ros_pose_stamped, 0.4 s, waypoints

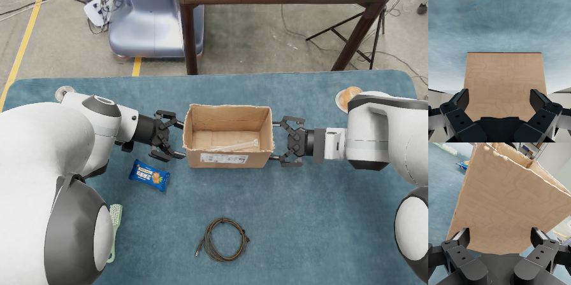R 587 -140 73, 21 91 -35, 87 -1 49, 85. L 582 111 75, -4 -84 -54, 100 -3 -2, 85. Camera 230 30 864, 40 -1 -91, 0 -100 1
right_pose: {position: {x: 0.5865, y: -0.1402, z: 0.0730}, orientation: {x: -0.478, y: -0.667, z: -0.528, w: 0.220}}
right_gripper: {position: 0.0850}
left_pose: {position: {x: 0.5818, y: 0.1106, z: 0.0749}, orientation: {x: 0.627, y: 0.613, z: -0.351, w: 0.329}}
left_gripper: {position: 0.0848}

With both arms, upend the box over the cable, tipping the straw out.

right_pose: {position: {x: 0.5815, y: -0.1312, z: 0.0858}, orientation: {x: -0.476, y: -0.671, z: -0.525, w: 0.218}}
right_gripper: {position: 0.0849}
left_pose: {position: {x: 0.5844, y: 0.1008, z: 0.0878}, orientation: {x: 0.619, y: 0.619, z: -0.345, w: 0.339}}
left_gripper: {position: 0.0849}
